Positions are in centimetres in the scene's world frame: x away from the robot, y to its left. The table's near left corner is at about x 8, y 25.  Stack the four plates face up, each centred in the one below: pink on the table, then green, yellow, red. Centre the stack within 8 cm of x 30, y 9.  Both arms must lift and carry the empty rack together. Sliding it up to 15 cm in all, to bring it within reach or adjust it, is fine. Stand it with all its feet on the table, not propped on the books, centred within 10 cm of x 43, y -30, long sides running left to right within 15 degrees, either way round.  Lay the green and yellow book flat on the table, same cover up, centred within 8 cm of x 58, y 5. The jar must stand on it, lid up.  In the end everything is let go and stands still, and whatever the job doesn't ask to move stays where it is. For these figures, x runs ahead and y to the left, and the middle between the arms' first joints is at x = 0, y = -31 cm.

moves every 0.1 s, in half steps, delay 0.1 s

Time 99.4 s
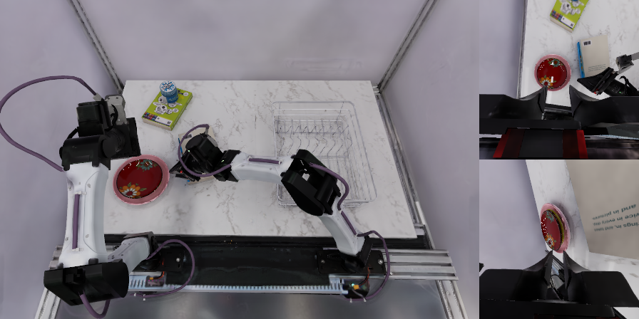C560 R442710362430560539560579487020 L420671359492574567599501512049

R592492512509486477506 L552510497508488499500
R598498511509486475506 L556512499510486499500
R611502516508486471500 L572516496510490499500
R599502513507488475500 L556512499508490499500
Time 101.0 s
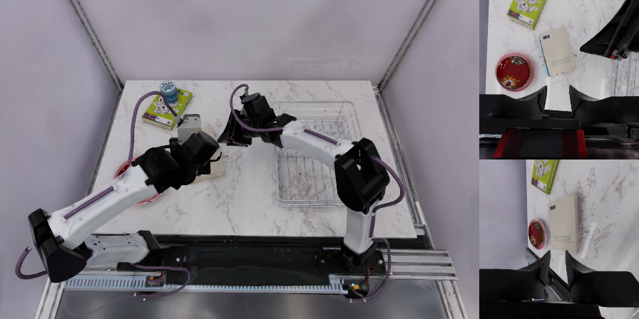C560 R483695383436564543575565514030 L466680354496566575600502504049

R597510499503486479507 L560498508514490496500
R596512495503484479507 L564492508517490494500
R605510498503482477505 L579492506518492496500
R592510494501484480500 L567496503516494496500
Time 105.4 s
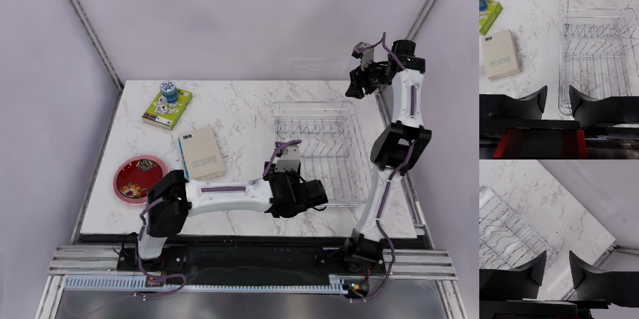C560 R595690434451566557573495568047 L525694349500549587600502500049

R507536477487494506500
R505534475487494506500
R503530473487494508500
R500526472487496508500
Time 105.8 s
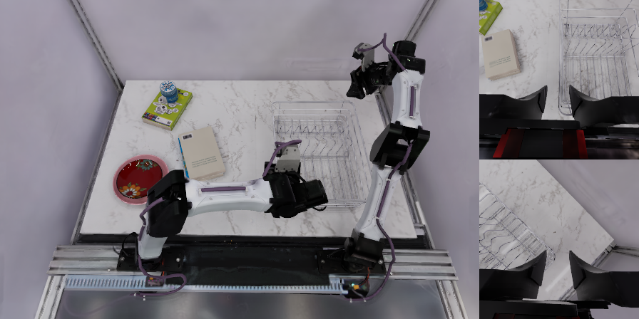C560 R597692435451566557572494569047 L525694349500549587600502500049

R498524472487496508500
R498524472487496508500
R498524472485496508500
R498524472485496508500
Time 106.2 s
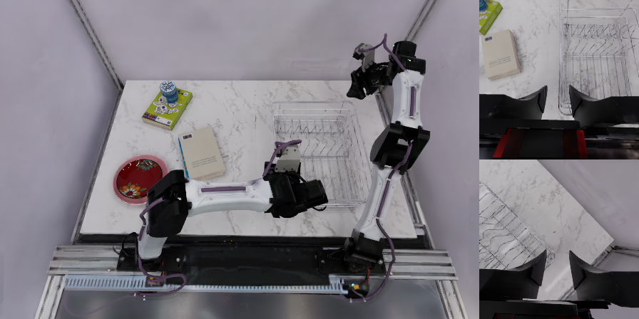C560 R597692434451566556572495569047 L525694349500549587600502499049

R497522476487498506500
R496512484492498503500
R495502493
R496500497
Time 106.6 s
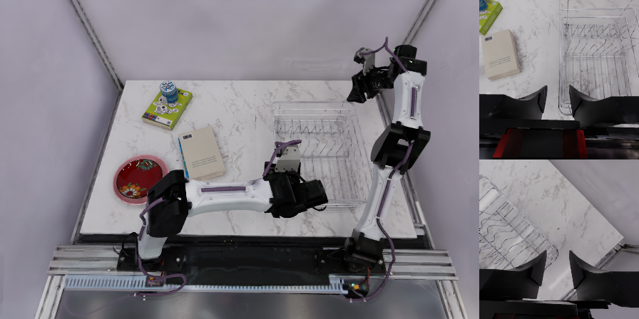C560 R597696431448568552571501570047 L525694349500549587600502499049

R496498499
R498494500
R498492500
R498490502
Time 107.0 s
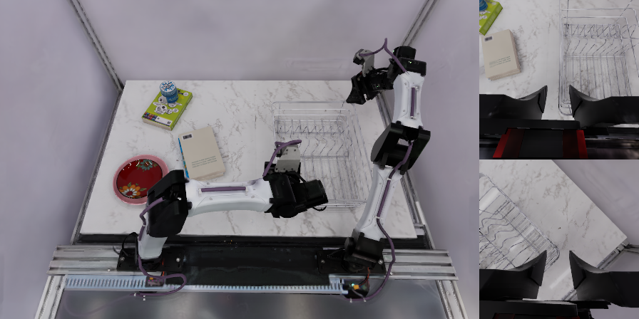C560 R597697431448568551571502570047 L525694349500549587600502499049

R498490502
R498490502
R500490502
R500490502
R500490502
R500492502
R502492502
R502492502
R502492502
R500492502
R500492502
R500494502
hold
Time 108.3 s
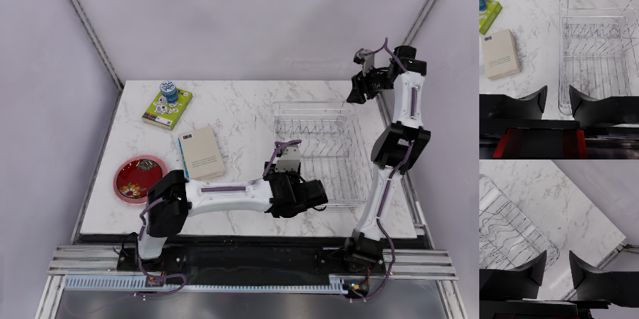C560 R597696431448568551571501570047 L525694349500549587600502499049

hold
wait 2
R502516500 L500516498
R500534498 L502534498
R500552498 L501552496
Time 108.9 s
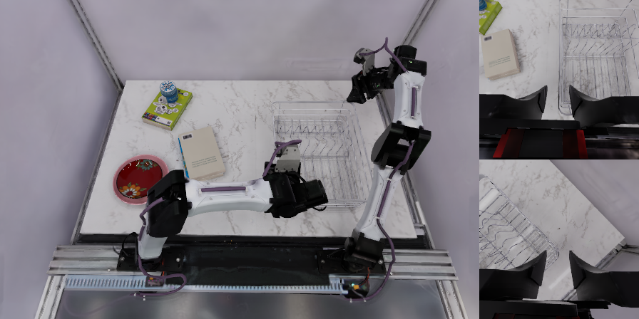C560 R597696431448568551571501570047 L526694349500549587600501499049

R501558504 L497572494
R504556512 L493582495
R504554512 L496580499
R506534511 L496554501
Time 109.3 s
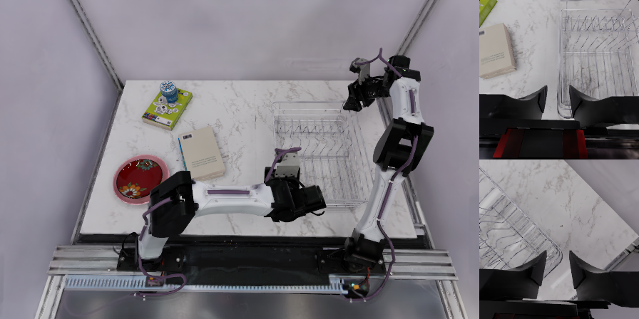C560 R596706429447569550571503570047 L526701349500549587600502499049

R505514509 L498534500
R503500508506500497460 L496518501500498498460
R503500504504500499460 L492516499498498500460
R500502500500500500464 L490516499498498502463
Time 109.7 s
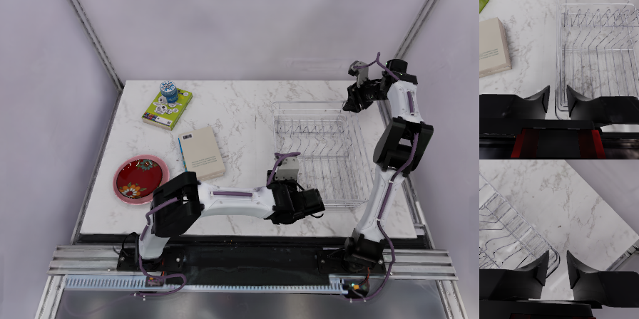C560 R596708431448568552572502570025 L527705349501549587600500499024

R500504500500498500486 L488518500498498502490
R500504500500496500486 L482516500499498506500
R500504500502496498486 L482516500499498508500
R500504500 L480516501499498508500
R500504500 L480516501499498508498
R500504500 L482516500499498508498
R500490500 L482500500499498508498
R500474500 L482486500499500508498
R500446500 L482458500499500508498
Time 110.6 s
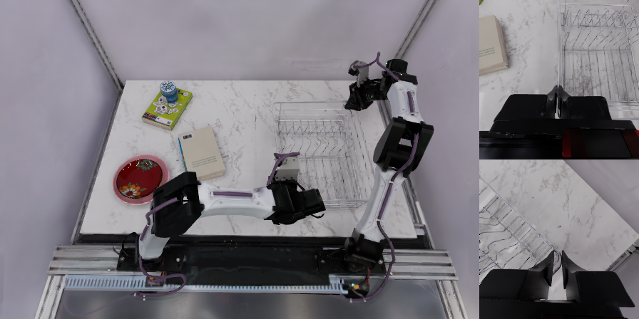C560 R596708431448568552572502569014 L528705349502549587600498499004

R500420500 L482428502499500506498
R505424493502508502488 L465416523501510506498
R510442483499520504493 L445412542501520506498
R515458476497528506493 L430418552501528506498
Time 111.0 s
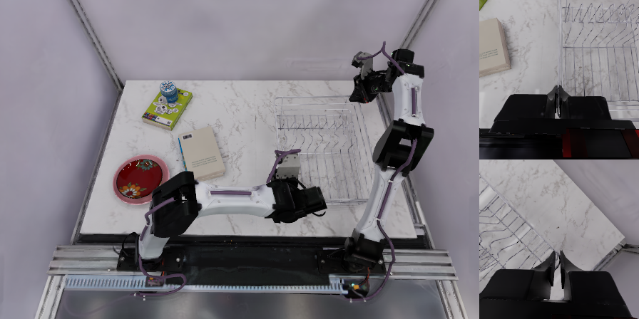C560 R597699430450569552571499570007 L527702349503550586600499498004

R523450473501536504493 L432422565502534502498
R533434477508542501493 L442430578508536497498
R538432479512544498493 L449440583509536495498
R533436477514546498493 L452444591509538495498
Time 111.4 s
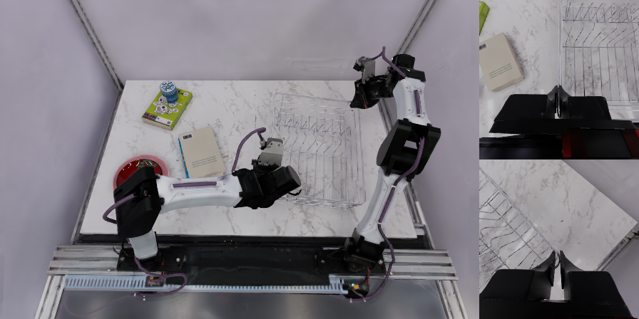C560 R598699424455571554580505560007 L515697355514554583598502482004

R529446476512546498493 L452446595511540494498
R527454476512546500493 L457448590511538494498
R521456473512546500493 L462446592513540492497
R518458469512546500493 L464444594515542492497
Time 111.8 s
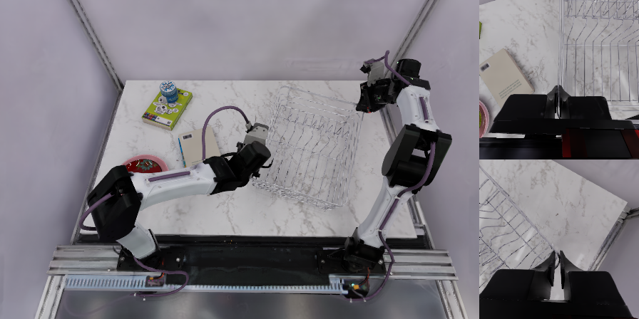C560 R601697418468572561589502545007 L506697367528557577594502465004

R516458472512544500493 L469444589517540488497
R512458470512546500493 L472442592519540487497
R506460469514546502493 L472440596519540487497
R505464473514544502493 L476442592519538487497
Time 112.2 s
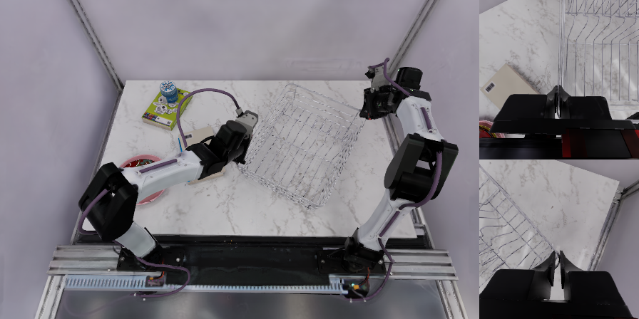C560 R603696410480573566596502527007 L500698377542559569585500448004

R504468471514548500493 L479444602520540487497
R505470473516550498493 L482442611520540487497
R503470475516546498493 L488440607522538487497
R497468474518548498493 L490438608522538487497
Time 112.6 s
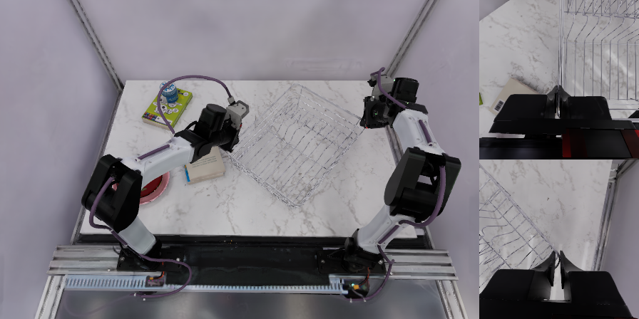C560 R601697400493574567600501509007 L495700388555560558574497433004

R490470471518548498493 L490436610522540485497
R489474475518546498493 L491436602520536485497
R480480472516548498493 L494440604520538485497
R473486467516548498493 L494442604520540485497
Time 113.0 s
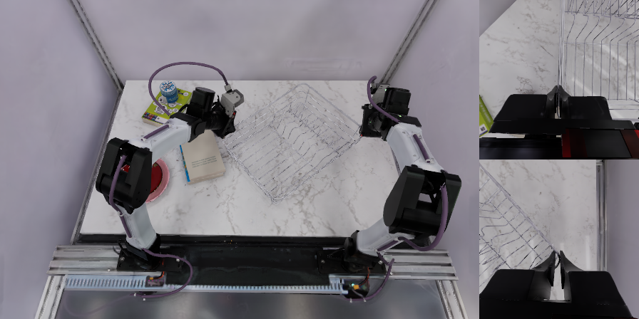C560 R599697392507573568600499490007 L492701400566559547560495420004

R476488471516544498493 L494442594518534485497
R467494466514546498493 L498448593518538485497
R463498467514546500493 L497450585516536486497
R461502467512544500493 L497452583516536486497
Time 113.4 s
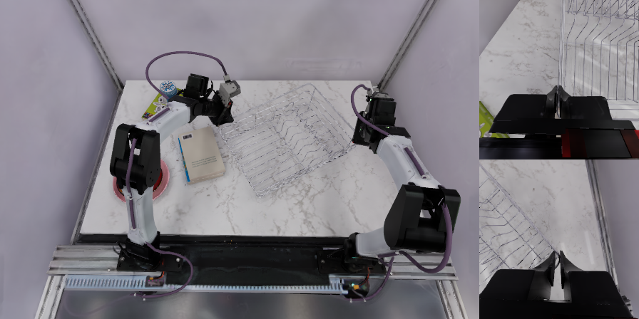C560 R594698385521572566596497473007 L490703413574558535545495411004

R464504470512540502493 L499454569514530484497
R469506478510534503493 L499454553510524487497
R473506479508530503493 L500450542510520487497
R478506483508528503493 L502454534508518487497
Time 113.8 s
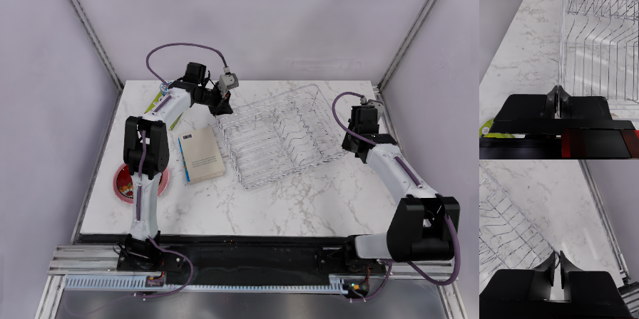C560 R589699380532570564591496459007 L490704423579556525532497405004

R482506484508524503493 L501456526506516487497
R487504490508520503493 L505456520506512487497
R489502491508520503493 L504456518506510485497
R487502494508518501493 L502458518506510485497
